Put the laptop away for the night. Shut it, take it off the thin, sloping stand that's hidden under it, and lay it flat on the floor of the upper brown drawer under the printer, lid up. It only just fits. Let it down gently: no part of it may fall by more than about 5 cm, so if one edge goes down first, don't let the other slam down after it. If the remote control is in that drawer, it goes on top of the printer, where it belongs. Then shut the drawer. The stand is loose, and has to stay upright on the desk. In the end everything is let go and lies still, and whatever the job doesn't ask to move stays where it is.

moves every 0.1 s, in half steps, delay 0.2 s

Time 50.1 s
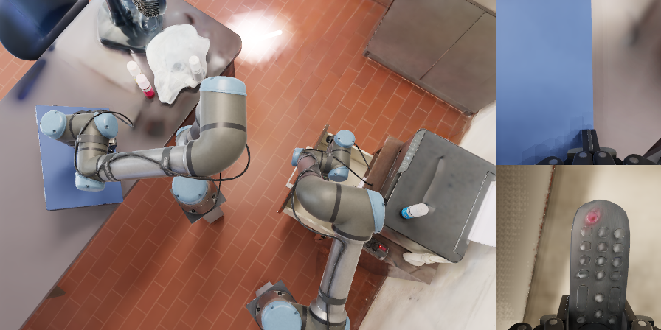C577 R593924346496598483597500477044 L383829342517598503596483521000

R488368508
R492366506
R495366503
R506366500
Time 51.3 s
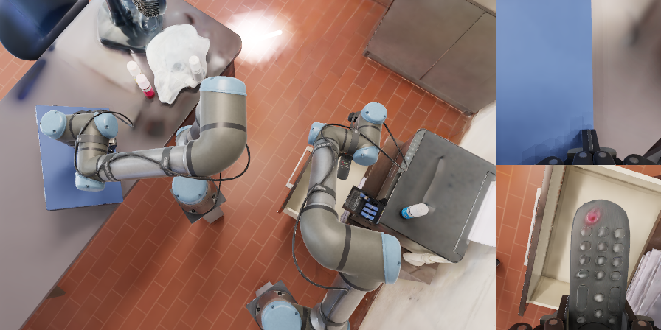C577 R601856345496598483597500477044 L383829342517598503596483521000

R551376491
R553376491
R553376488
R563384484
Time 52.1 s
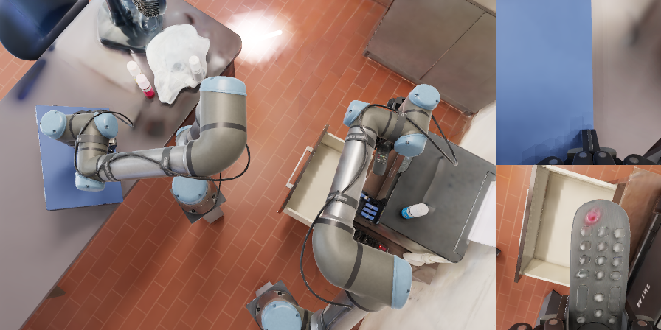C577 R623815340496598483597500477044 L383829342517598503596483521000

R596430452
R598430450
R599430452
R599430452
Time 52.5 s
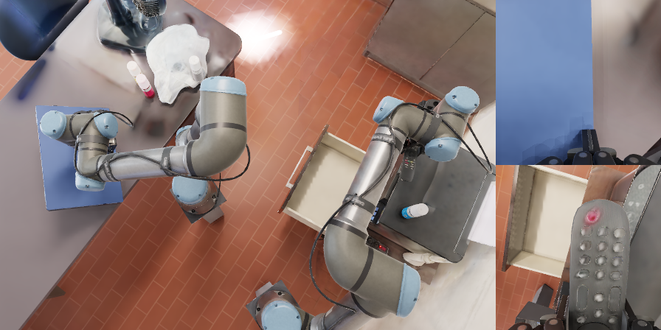C577 R640802331496598483597500477044 L383829342517598503596483521000

R598432450
R563456468
R527482484
hold
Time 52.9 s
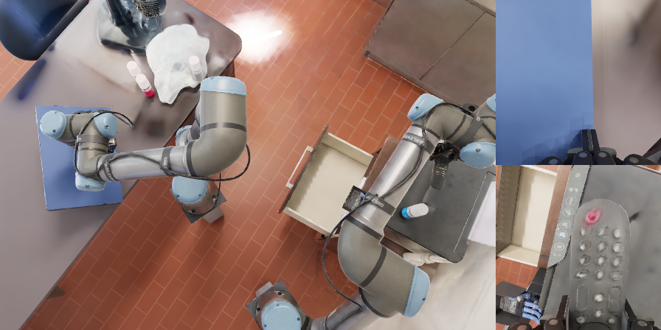C577 R657790323496598483597500477044 L383829342517598503596483521000

hold
R499496501
R499496501
hold
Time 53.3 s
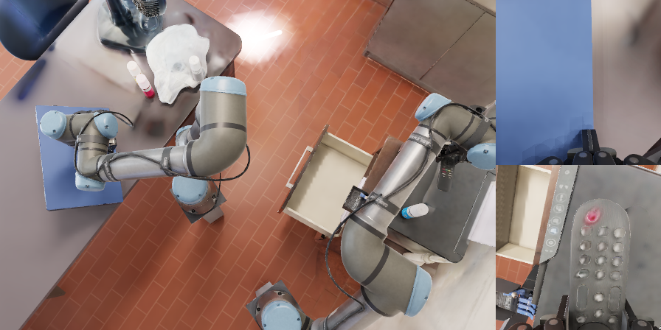C577 R657791323496598483597500477044 L383829342517598503596483521000

hold
hold
R503510497
R508520494
R512530492
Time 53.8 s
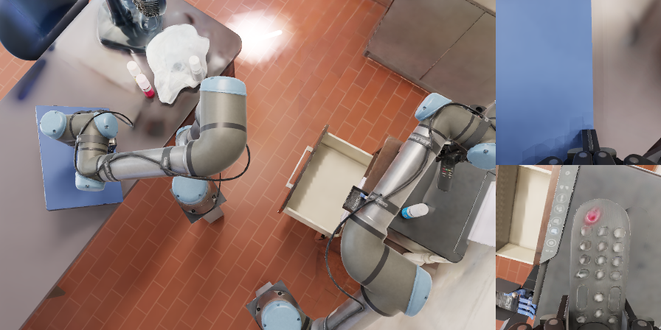C577 R657790323496598483597500477044 L383829342517598503596483521000

R515530492
R515530492
R515530492
R511520494
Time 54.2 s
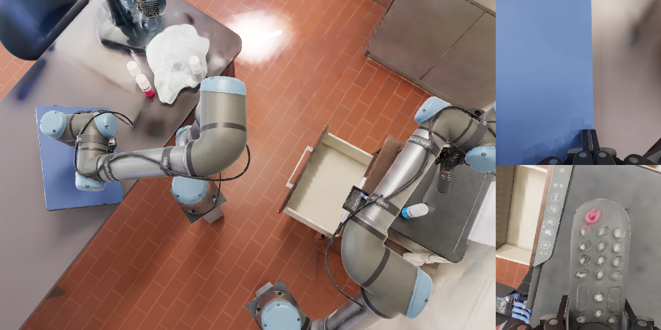C577 R659796322496598483597500477044 L383829342517598503596483521000

R508520494
R511522494
R514530491
R515530492
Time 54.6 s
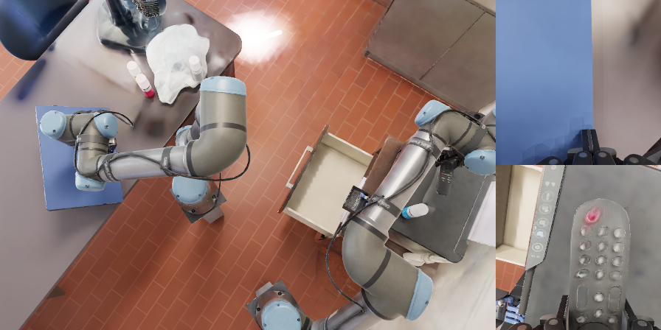C577 R661800321496598483597500477044 L383829342517598503596483521000

R514532491
R514530494
R511522494
R510522495
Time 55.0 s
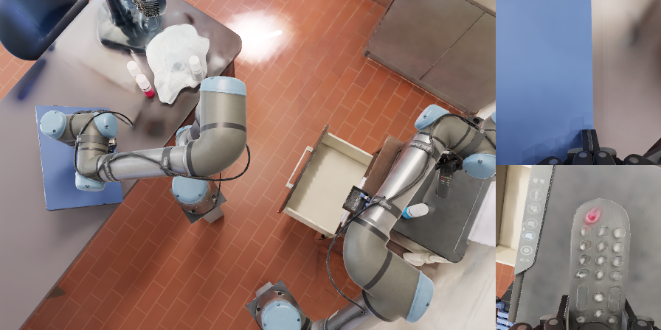C577 R663805320496598483597500477044 L383829342517598503596483521000

R508530494
R511538494
R511534494
R511532494
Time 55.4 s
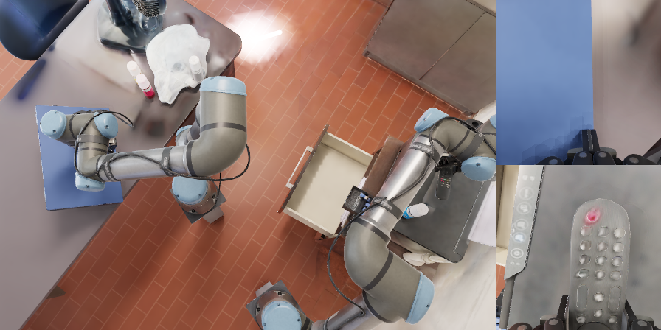C577 R665810319496598483597500477044 L383829342517598503596483521000

R508530494
R508528497
R505526497
R504526498
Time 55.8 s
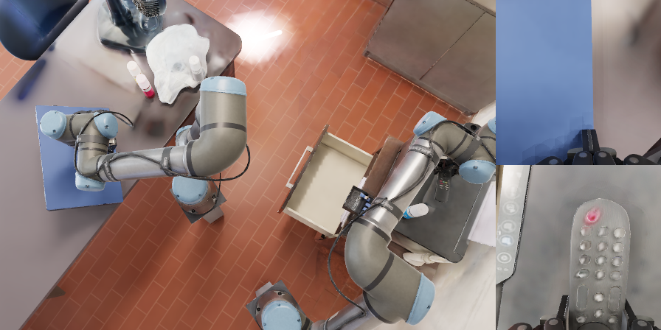C577 R666814318496599483597500477044 L383829342517598503596483521000

R501524499
R503520500
R501520499
R501518499
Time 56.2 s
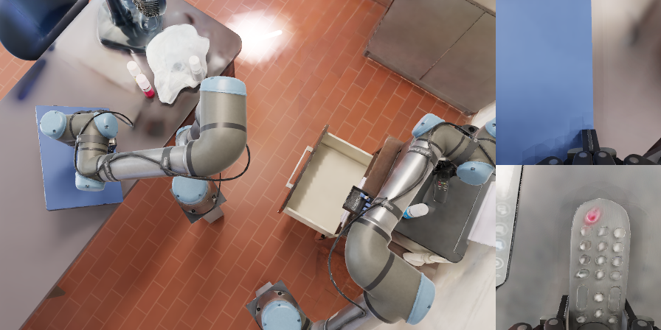C577 R666818318496599483597500477044 L383829342517598503596483521000

R501516499
R503514500
R503514500
R503514497
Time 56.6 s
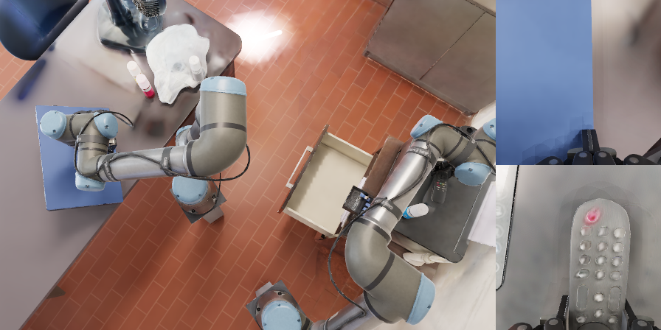C577 R666820318496599483597500477044 L383829342517598503596483521000

R503514497
R501512499
R503510500
R501512499
